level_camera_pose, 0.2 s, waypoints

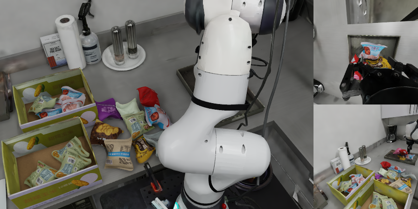R 285 989 900, 23 97 5, -89 23 -40, 88. Camera 1103, -1 76 65, 100 1 0
R571747475523597505411523460088

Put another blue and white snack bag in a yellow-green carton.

R572751477523597507410524463088
